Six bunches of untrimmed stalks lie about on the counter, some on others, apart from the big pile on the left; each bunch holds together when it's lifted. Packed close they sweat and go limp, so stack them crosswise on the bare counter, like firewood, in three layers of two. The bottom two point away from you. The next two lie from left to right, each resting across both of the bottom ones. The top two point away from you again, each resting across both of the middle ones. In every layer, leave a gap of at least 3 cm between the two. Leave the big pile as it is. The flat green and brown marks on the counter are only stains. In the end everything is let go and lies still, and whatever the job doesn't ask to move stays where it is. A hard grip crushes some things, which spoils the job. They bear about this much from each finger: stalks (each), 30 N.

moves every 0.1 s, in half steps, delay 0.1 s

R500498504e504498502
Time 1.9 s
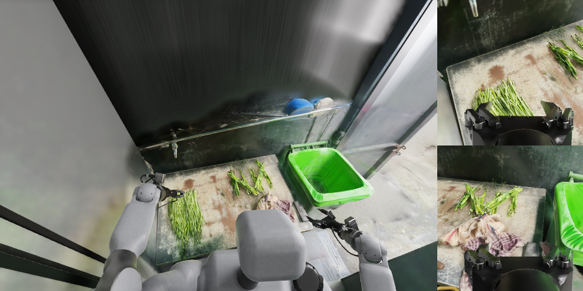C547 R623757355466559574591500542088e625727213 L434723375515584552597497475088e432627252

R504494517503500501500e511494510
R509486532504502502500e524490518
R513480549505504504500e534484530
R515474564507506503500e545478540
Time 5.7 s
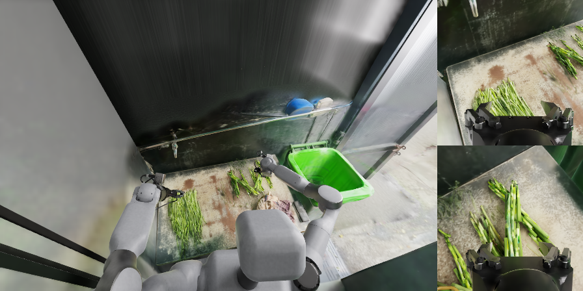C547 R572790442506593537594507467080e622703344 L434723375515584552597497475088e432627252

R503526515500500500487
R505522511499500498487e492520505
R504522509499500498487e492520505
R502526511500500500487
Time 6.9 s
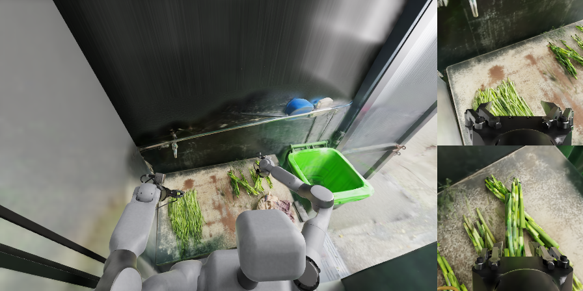C547 R573801447506593537594507467045e618708347 L434723375515584552597497475088e432627252

R500500500502500499487
R500500500502500499487
R500502500500500500487
R502502499500500500487
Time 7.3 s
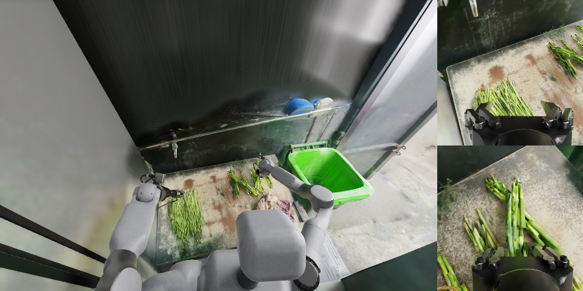C547 R573801447506593537594507467029e618708347 L434723375515584552597497475088e432627252

R502500499500500500487
R500500500500500500494
R500500500500500500494
R500482500500500500494
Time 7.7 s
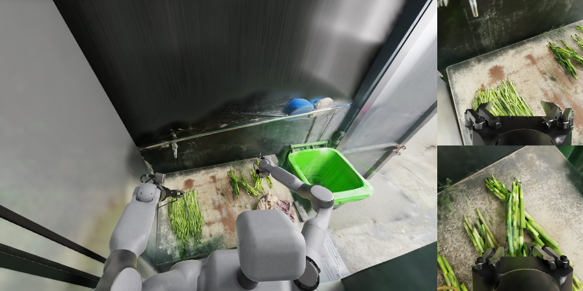C547 R573801447506593537594507467028e618708346 L434723375515584552597497475088e432627252

R500462500500500500504
R497436499
R493422500
R483416496
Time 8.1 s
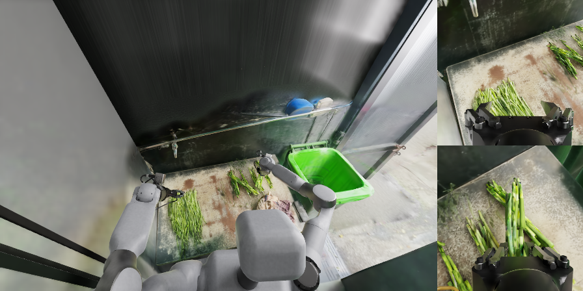C547 R573791446507593537594506467028e619704346 L434723375515584552597497475088e432627252

R481418493
R485450495
R494480499
hold
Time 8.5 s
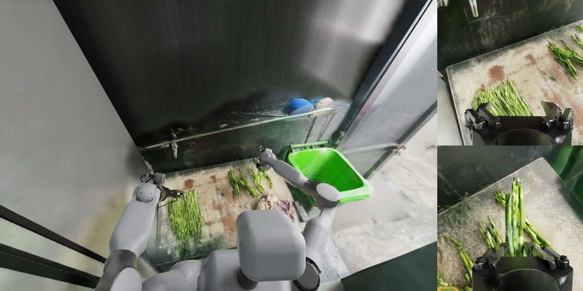C547 R570780446506593537594507467028e619700345 L434723375515584552597497475088e432627252

hold
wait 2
R473504496500498500500e490500506
R404514481500490500500e466500524
R314526451502480499500e433498543
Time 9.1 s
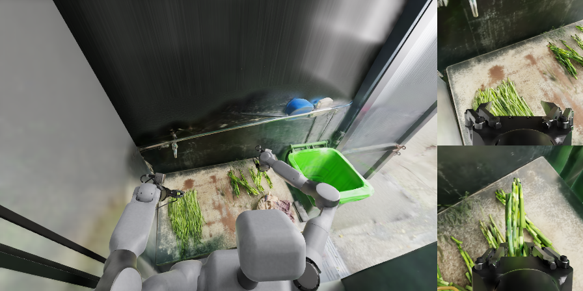C547 R564781445506592538595507469028e615700348 L434723375515584552597497475088e432627252

R246538409503472501500e404498555
R223548362500468500500e384498556
R236552323497468499500e373498551
R272552302497468499500e373500539
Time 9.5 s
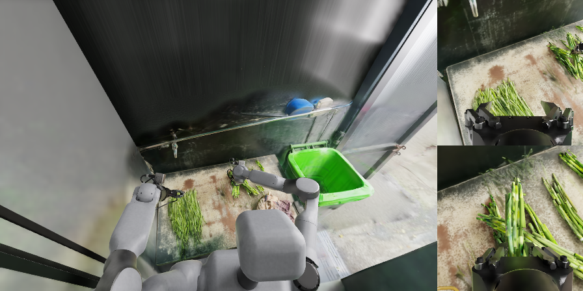C547 R511790420498592539599507487028e595700357 L434723375515584552597497475088e432627252

R327548305497470499500e389500527
R382538336497478499500e410500515
R436522394499486498500e443500508
R477508457499494498500e476500504
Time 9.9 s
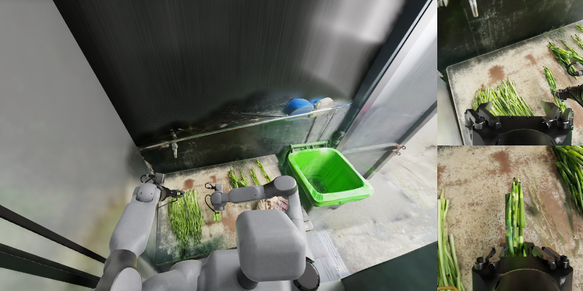C547 R486797390493593537600507502028e578700362 L434723375515584552597497475088e432627252

R497502492
hold
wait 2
R499512503
R499524503
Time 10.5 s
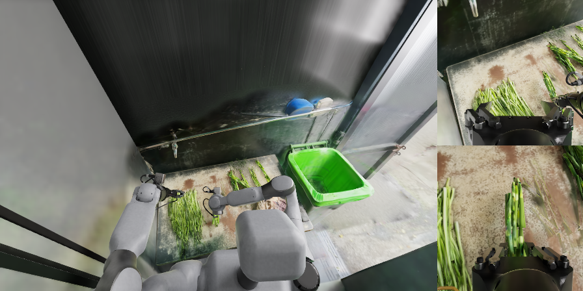C547 R484798387493593537600507503028e575702362 L434723375515584552597497475088e432627252

R498530504e507554500
R497520502e509556499
R499514498
R497504502
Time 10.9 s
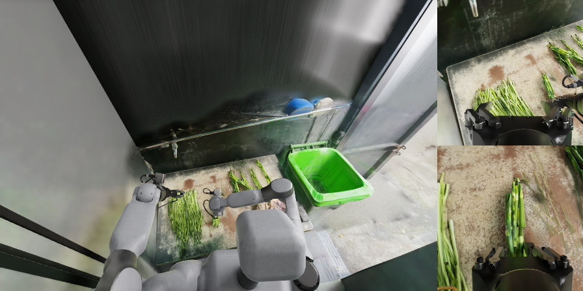C547 R484803387493593536600506503028e576708362 L434723375515584552597497475088e432627252

R499502503503500501531
R498500501503500501531
R499500498500498500523
R497500499500498500507e502510499
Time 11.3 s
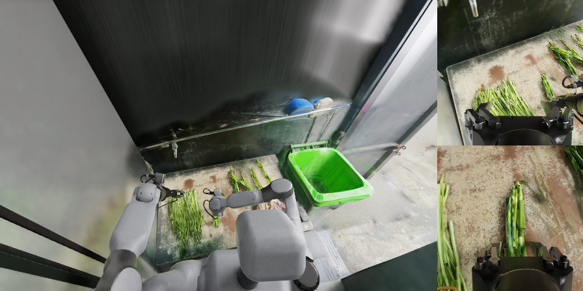C547 R484803387493593537600506503057e576708362 L434723375515584552597497475088e432627252

Re502510499
hold
hold
R501474497
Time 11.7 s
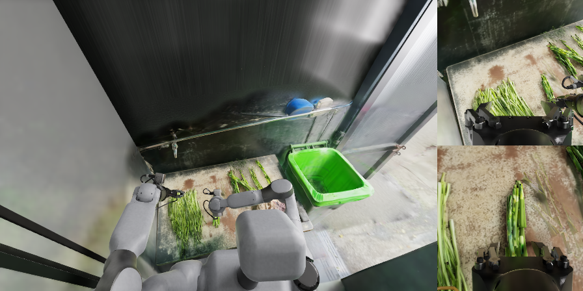C547 R484803387493593537600507503058e576708362 L434723375515584552597497475088e432627252

R502448492
R497414485
R497398481
R495432489
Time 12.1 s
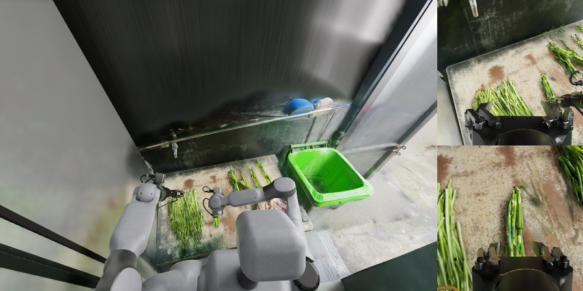C547 R484789384493593537600506503058e578704362 L434723375515584552597497475088e432627252

R496478498e504502500
R502504496e503514501
hold
hold
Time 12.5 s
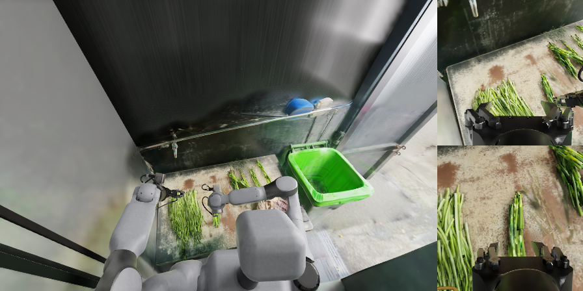C547 R484786384493593537600507503058e578702362 L434723375515584552597497475088e432627252

hold
R499500506e503502501
R498498523505498504500e506496498
R494496547512496507500e513490499
R498494568516492506500e517482496
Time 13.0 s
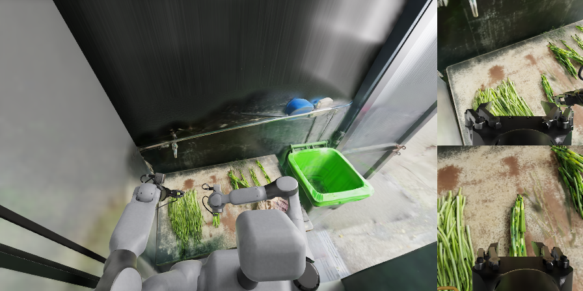C547 R483786387490591540600508505058e579701362 L434723375515584552597497475088e432627252

R498492582519488507500e521476496
R503486598523486509500e529472493
R507484603524482508500e532470491
R514482603525480505500e533466488
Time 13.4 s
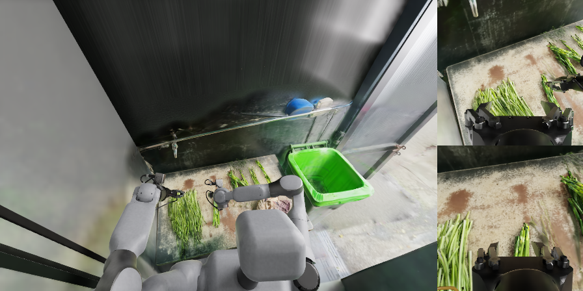C547 R482783407478582552597514519058e585696360 L434723375515584552597497475088e432627252

R522480600525476503500e536464486
R532480594523474502500e540462484
R543484582521472499500e542462480
R554490570516470495500e543462477
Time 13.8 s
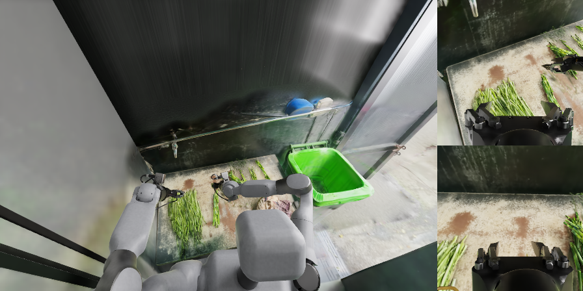C547 R487779425465572560591511540058e593688357 L434723375515584552597497475088e432627252

R565498556511470491500e541462476
R580504546507472488500e540464474
R588512529503472486500e540466474
R597518518497474485500e539468472
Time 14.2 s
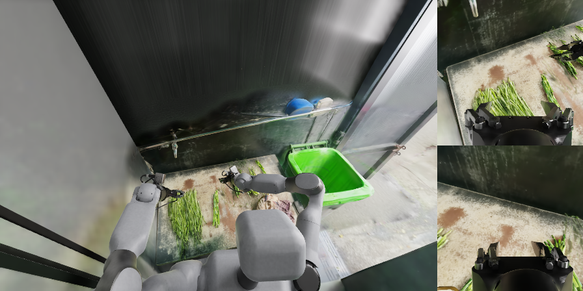C547 R498779432457572555581503559058e600682353 L434723375515584552597497475088e432627252

R601522506495478484500e537472472
R607522500493482485500e535474473
R602524489489484486500e530478473
R598520487489488486500e525480477
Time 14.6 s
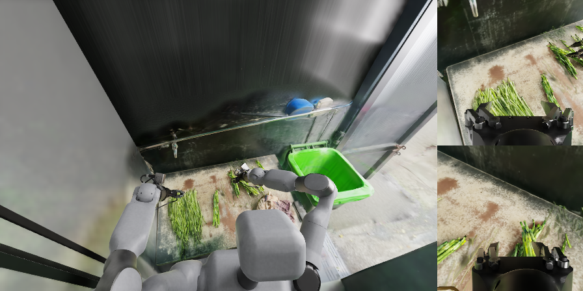C547 R521785431457580542569499573058e608676347 L434723375515584552597497475088e432627252

R586516485488492489500e522484479
R573514484489494490500e518488484
R555510489493496493500e513492487
R532504494e507494493
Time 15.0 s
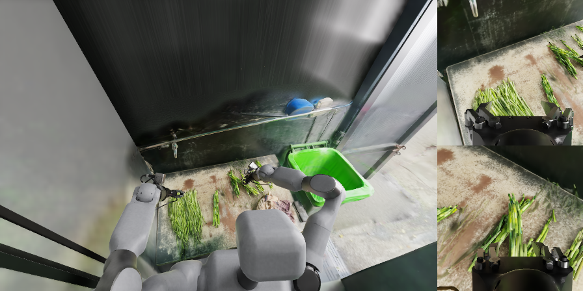C547 R535788428461585534565499576058e612674343 L434723375515584552597497475088e432627252

R513500499e502498496
hold
hold
hold
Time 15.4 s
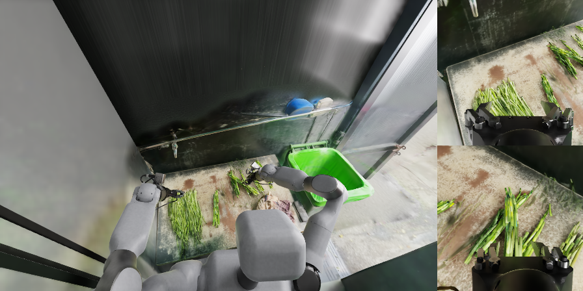C547 R537788428461586534565499576058e613673343 L434723375515584552597497475088e432627252

hold
R492510503498498501494
R487520506498498501494
R485522507500500500492
R487522509500500500495e473502517
R486522511e470502519
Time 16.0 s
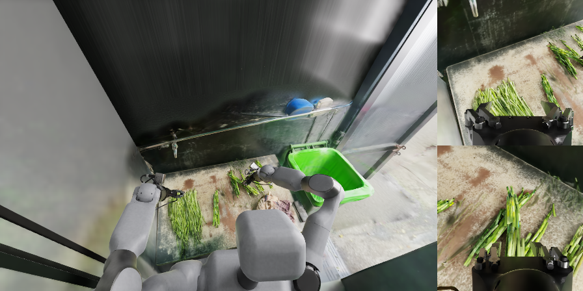C547 R534792429460586533564500577050e610675345 L434723375515584552597497475088e432627252

R494518509
R494520509
R489524509
R492520505
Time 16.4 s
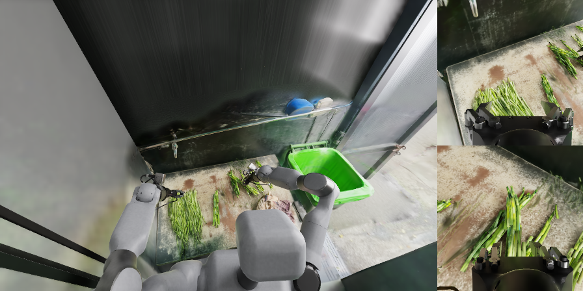C547 R533795430461586533564500577050e607676347 L434723375515584552597497475088e432627252

R491516508
R489520512
R491518508
R496508505500500500494
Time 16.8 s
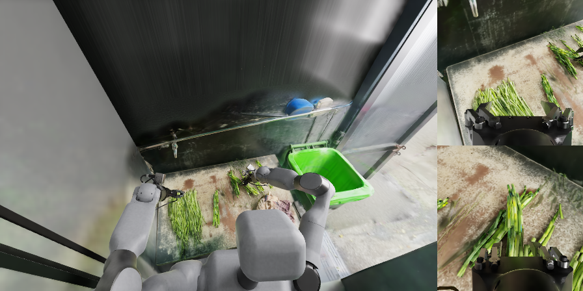C547 R531799431461586532564500577050e605678350 L434723375515584552597497475088e432627252

R499500506500500500494e492494503
R497498502500500500487
R499498503500502500487
R499498503500502500487
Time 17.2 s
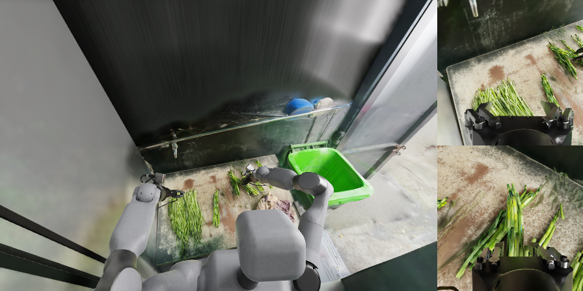C547 R531800432461586533564500577036e603678350 L434723375515584552597497475088e432627252

R500500500500500500487
R502502499500500500487
R500502500500500500487
R500500500500500500487
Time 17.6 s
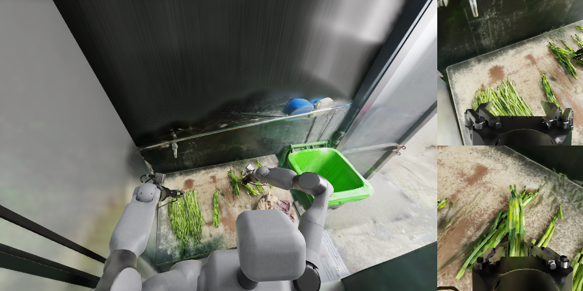C547 R531799432461586533564500577027e603678350 L434723375515584552597497475088e432627252

R500500500500500500494
R500500500500500500494
R500476500500500500494
R500450500500500500504
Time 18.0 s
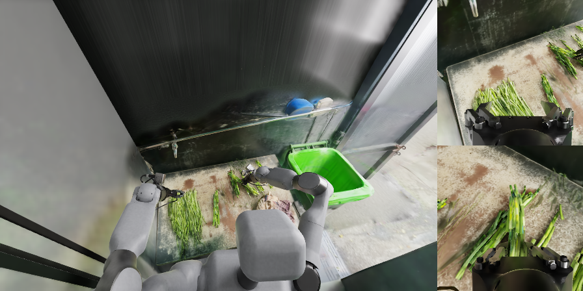C547 R531799432461586532564500577026e604677350 L434723375515584552597497475088e432627252

R492416491
R487400480
R486434485
R492476495e493478493
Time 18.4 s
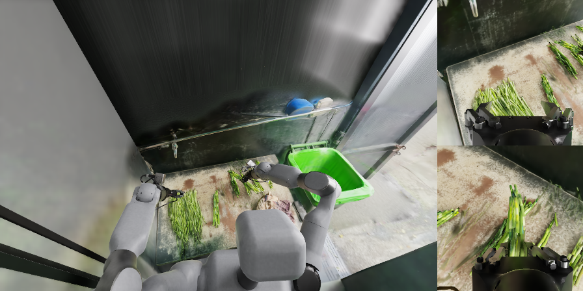C547 R530783430461586533564500577026e605669345 L434723375515584552597497475088e432627252

R500502496e491490501
hold
R498496501
hold
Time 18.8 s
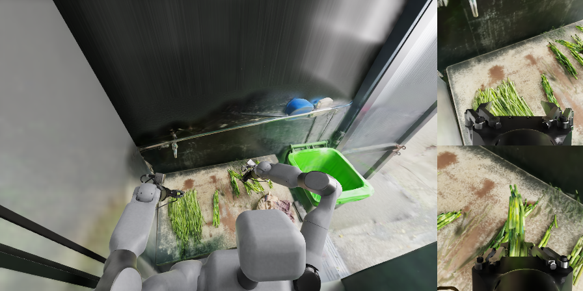C547 R530783429461586533564500577026e605667345 L434723375515584552597497475088e432627252

hold
R494498502e498500501
R483500504504502502500e498504504
R469504503505506504500e497510507
R454512499506508506500e496518512
R441512497508510509500e493522514
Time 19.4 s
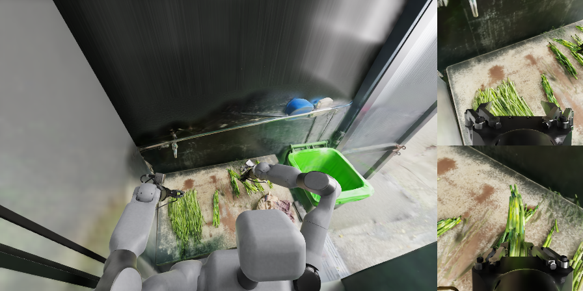C547 R525783431460584538567499574026e604669346 L434723375515584552597497475088e432627252

R434512493508512512500e492526517
R433512488506516510500e492532517
R435514485506520510500e491536520
R437514476504524509500e490538521
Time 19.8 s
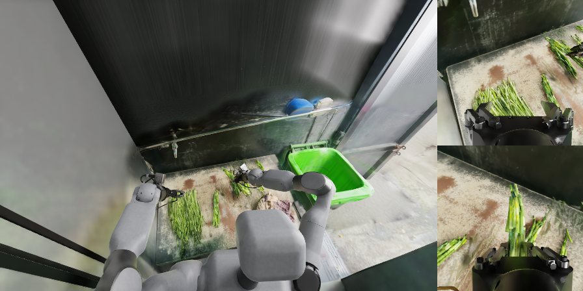C547 R512785431459577549576500564026e603675349 L434723375515584552597497475088e432627252

R447520465499526510500e489542519
R456520457498528508500e490544518
R472524449493532504500e490546518
R479526438489532502500e489544516
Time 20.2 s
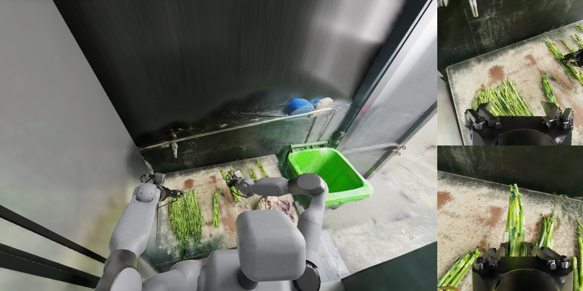C547 R505788424468576556589504545026e601684353 L434723375515584552597497475088e432627252

R491526430488530500500e490544514
R501528421486528497500e491544513
R508528416484528494500e490542511
R511524414483524492500e489538509
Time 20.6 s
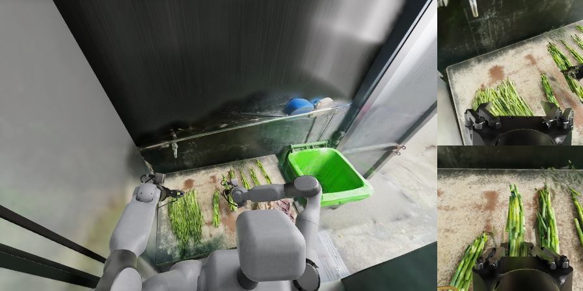C547 R506793410483582555597505523026e600692355 L434723375515584552597497475088e432627252

R515522416483520492500e493534507
R519518426486518493500e494530506
R515514435486514493500e493526504
R511510450490510495500e495518503
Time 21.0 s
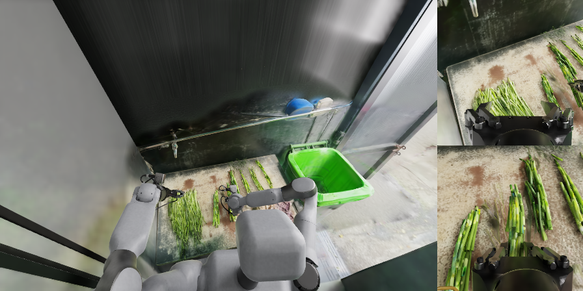C547 R510797395495588547600501509026e598698357 L434723375515584552597497475088e432627252

R505504471495506496500e497512502
R502504484e498506501
R498502494
hold
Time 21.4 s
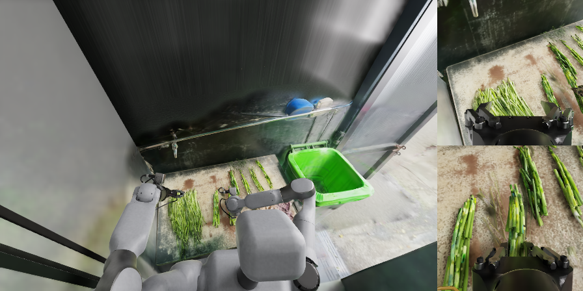C547 R511797392498589545600499506026e598700357 L434723375515584552597497475088e432627252

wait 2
R501514497
R501524497
R500532500498498501500
R499522503
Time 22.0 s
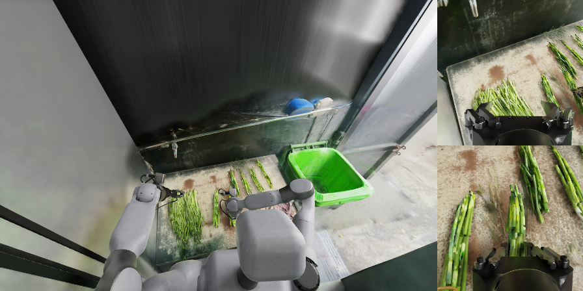C547 R511801391497589545600500507026e597701357 L434723375515584552597497475088e432627252

R502512503
R502506503
R502504503500500500533
R502502503500500500533
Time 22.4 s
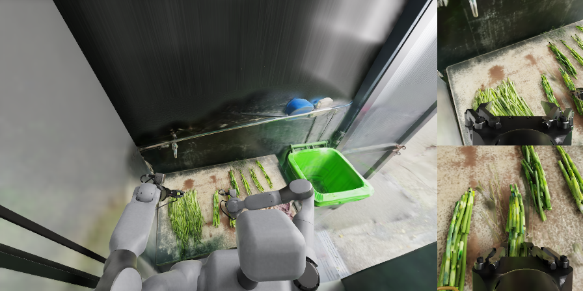C547 R511803391497590544600500507030e597703357 L434723375515584552597497475088e432627252

R502502503500500500525
R501502502500500500507
hold
hold
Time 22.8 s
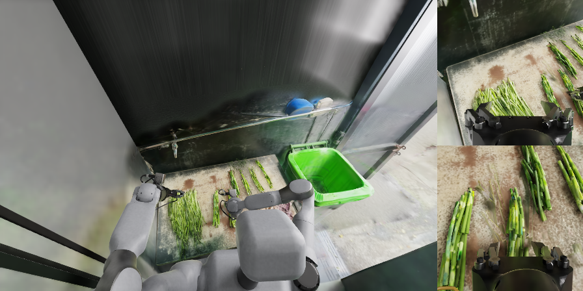C547 R511803391497590544600500507058e598702357 L434723375515584552597497475088e432627252

hold
R501474497
R500448493
R497412488
R498396482
R496430491
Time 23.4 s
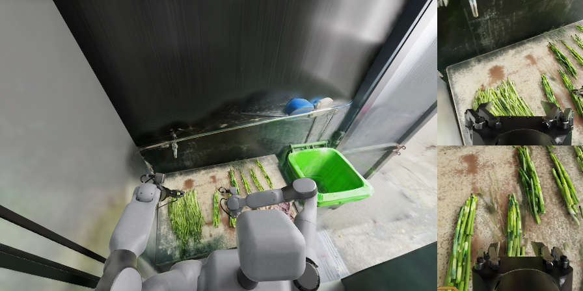C547 R512792389498590544600500506058e599698356 L434723375515584552597497475088e432627252

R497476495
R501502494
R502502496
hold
